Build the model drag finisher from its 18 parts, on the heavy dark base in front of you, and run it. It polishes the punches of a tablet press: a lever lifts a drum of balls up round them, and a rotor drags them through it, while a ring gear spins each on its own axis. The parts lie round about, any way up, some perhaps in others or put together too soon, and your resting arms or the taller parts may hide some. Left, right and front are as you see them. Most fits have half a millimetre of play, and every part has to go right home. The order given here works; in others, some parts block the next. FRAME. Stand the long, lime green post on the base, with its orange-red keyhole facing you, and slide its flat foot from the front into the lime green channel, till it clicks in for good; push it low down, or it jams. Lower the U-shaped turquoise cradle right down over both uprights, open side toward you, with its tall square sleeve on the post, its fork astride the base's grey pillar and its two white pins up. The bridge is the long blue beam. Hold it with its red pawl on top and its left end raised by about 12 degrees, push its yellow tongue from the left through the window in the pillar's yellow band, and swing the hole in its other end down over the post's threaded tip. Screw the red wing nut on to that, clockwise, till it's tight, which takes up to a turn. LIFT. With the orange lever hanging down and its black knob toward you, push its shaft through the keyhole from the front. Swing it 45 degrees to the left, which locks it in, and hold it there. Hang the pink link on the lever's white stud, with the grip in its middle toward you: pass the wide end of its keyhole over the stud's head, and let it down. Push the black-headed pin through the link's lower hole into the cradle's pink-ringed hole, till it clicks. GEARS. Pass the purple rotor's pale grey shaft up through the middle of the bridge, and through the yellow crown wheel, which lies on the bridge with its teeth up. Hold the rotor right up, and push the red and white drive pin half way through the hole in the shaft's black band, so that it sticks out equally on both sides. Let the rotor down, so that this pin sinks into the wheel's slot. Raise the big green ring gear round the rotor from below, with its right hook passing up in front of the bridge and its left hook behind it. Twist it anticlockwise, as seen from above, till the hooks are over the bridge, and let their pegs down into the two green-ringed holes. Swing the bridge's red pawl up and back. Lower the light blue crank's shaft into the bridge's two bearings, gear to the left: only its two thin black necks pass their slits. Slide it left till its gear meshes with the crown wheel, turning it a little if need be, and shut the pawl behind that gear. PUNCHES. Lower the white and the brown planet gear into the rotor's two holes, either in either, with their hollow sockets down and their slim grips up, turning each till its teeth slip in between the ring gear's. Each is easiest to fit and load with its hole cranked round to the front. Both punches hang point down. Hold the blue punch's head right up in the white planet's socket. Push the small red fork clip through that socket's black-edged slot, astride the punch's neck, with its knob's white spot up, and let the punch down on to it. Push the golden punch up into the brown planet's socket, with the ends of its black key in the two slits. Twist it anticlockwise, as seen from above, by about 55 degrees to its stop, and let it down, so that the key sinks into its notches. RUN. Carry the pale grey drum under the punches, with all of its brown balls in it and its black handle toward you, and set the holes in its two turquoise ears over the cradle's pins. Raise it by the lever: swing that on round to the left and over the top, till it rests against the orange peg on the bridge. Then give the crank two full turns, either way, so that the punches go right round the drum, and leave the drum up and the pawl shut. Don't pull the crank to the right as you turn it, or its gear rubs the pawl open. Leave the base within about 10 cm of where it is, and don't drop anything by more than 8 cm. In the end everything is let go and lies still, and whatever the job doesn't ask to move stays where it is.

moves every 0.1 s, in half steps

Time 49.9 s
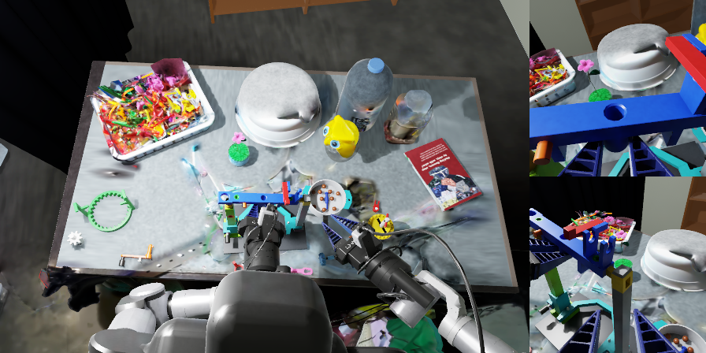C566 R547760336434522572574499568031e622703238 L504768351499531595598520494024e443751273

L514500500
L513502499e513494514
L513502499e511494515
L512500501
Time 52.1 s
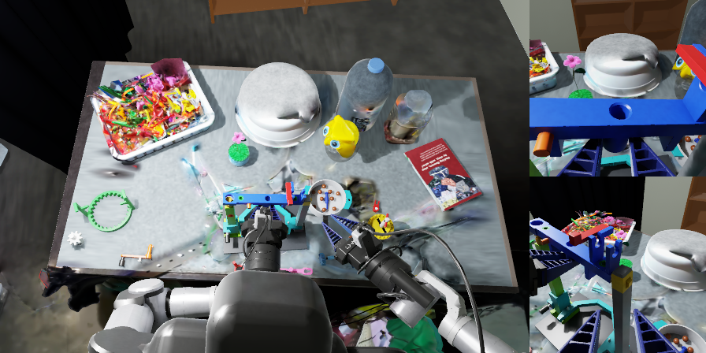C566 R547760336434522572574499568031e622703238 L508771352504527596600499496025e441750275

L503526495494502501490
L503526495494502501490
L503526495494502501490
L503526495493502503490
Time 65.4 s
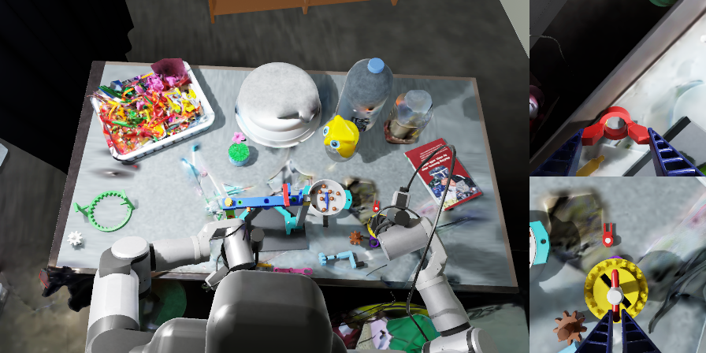C566 R599799345513588545597498475008e607729254 L488828314494600494432500574057e433733295

R500500500500500500491 L499502497500500500483
R500500500500500500495 L499502497500500500487
R500500500500500500495 L499502497500500500487
R500500500500500500495 L499500497500500500487
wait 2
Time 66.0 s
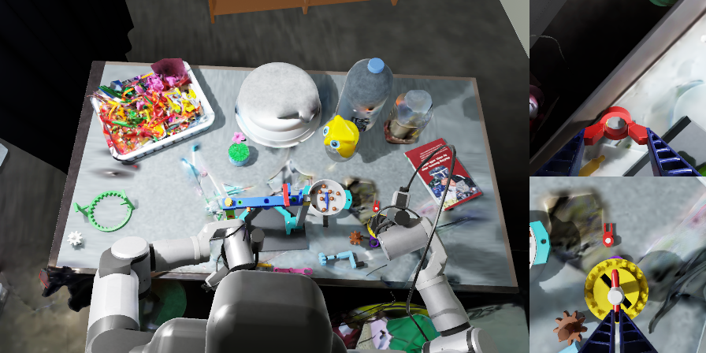C566 R599799345513588545597499475006e607729254 L488828314494600495432500574055e433733295

L498488499
L498476499
L502472504
L504480505
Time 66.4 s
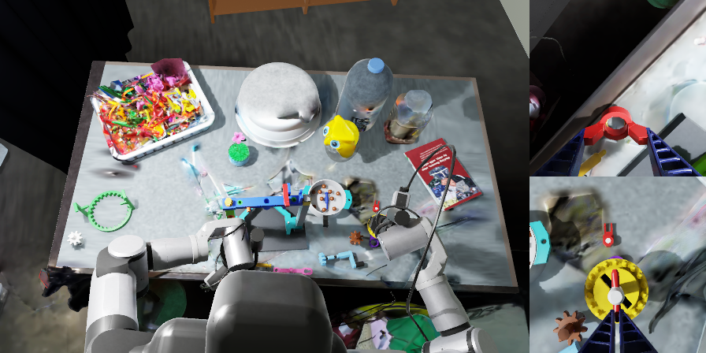C566 R599799345513588545597499475006e607729254 L487825313494600494432500574055e432732295

L502484504
L501484503
L502484504
L502484504
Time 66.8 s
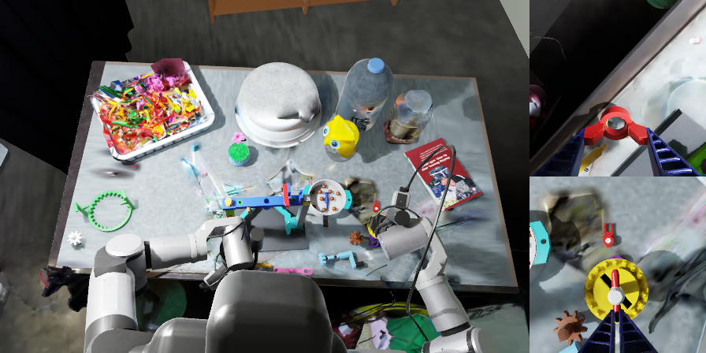C566 R599799345513588545597499475006e607729254 L487822313494600494432500574055e431731296

L502484504
L502484504
L502486504
L502490504
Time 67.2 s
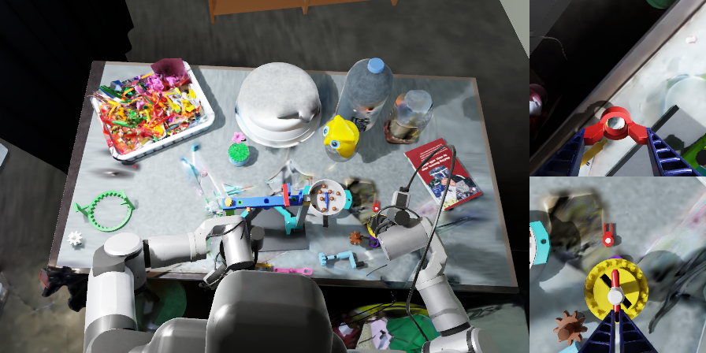C566 R599799345513588545597499475006e607729254 L487820313494600494432500574055e430730296

L502494504
L501496503
L501496503
L502496504
L502498504
hold
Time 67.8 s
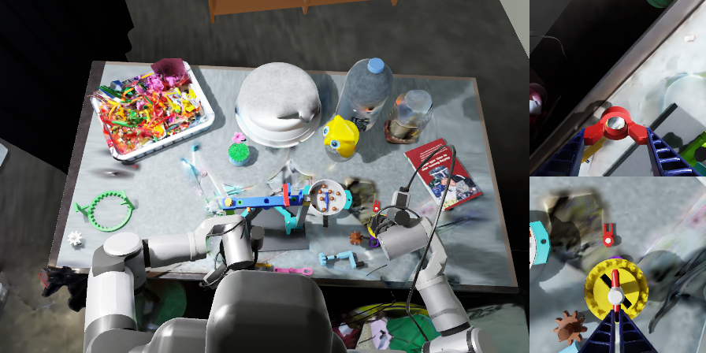C566 R599799345513588545597499475006e607729254 L488820314494600495432500574055e429729296

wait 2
R499500497 L491472503501492496490
R499500494 L481444506500484493490
R499498494 L474432509500482490490
R501498496 L488460504500490493490
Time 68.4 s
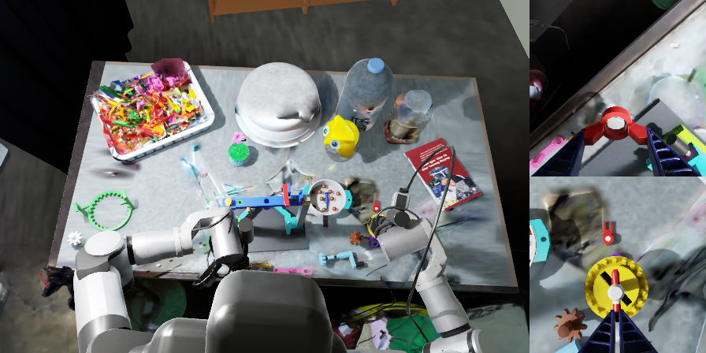C566 R599799344513588545597498475006e607729253 L484810315499600494425504566055e422726296

R499498494 L487460508501488496490
R497500491 L485444511499482494490
R498500489 L481432521500480493490
R500498493 L489458512499490494490
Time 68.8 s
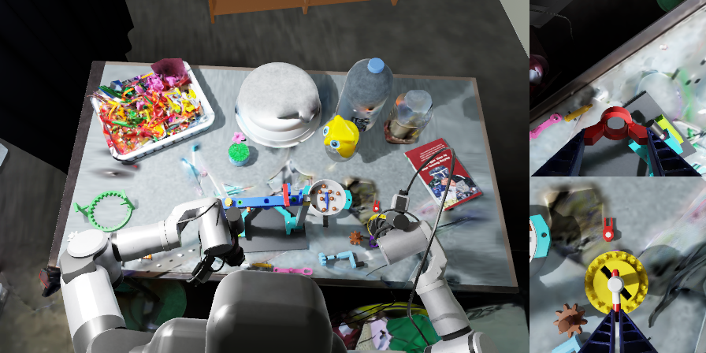C566 R598799342513588545597499475006e608729252 L481799318504600494418507557055e416722296

R498498492 L491460516498490496490
R497498491 L488446521498484496490
R498500489 L486432531501478496490
R499500494 L491460516501488496490
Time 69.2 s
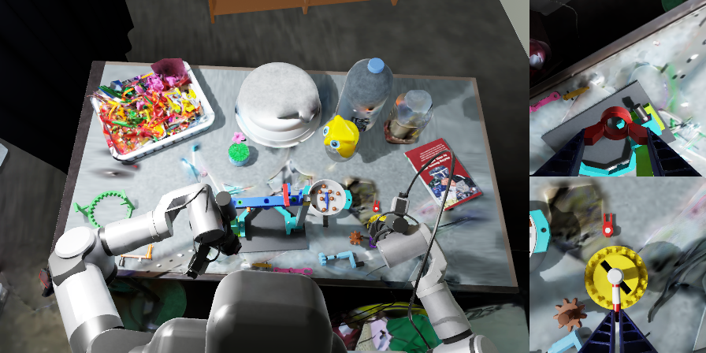C566 R598799341513588545597498475006e608729250 L479789322508599493413510547055e413718297

R497498493 L494460520501490496490
R497498491 L492446522498484496490
R498500489 L489432534498480496490e490454515
R499500494 L491460520498488499490e492464512
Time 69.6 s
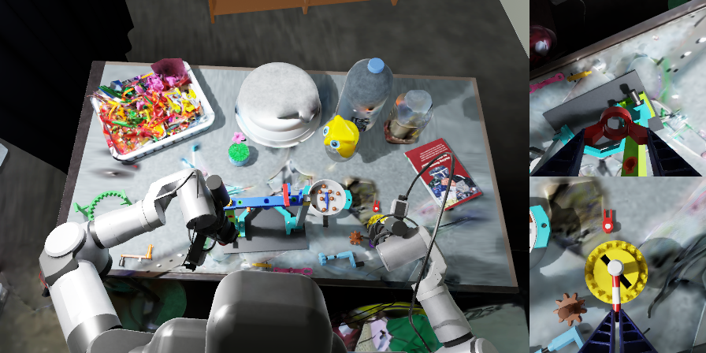C566 R597799339513588545597498475006e608729249 L478779325511599491409514539055e411713298

R499498494 L493460524500490500490
R497498491 L494448523498486499490
R496498488 L492434536499482497490
R498498492 L494460520498488499490
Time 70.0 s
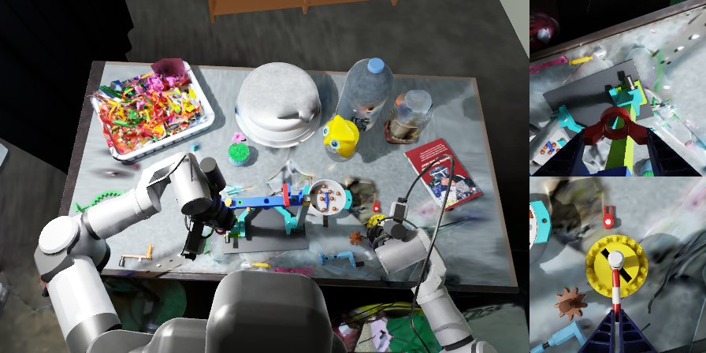C566 R597799337513588545597499475006e609729247 L476768331513599492406515529055e411707301

R498498489 L498468520499490502490e502462511
R495500482 L499462523498488503490e506454516
R497500486 L497452532501484503490
R501498496 L498454528501484503490
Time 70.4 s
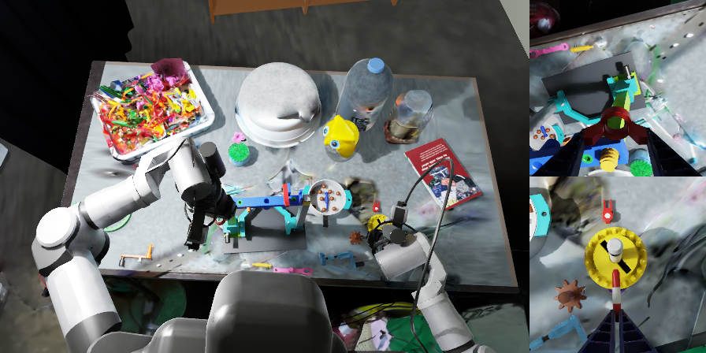C566 R596799335513588545597498475006e609729245 L476760335512599492403514520055e413699304

R500498500 L506464531498484506490
L513476531497486508490e536462522
L514484529499486509490e537458521
L510484528500486510490
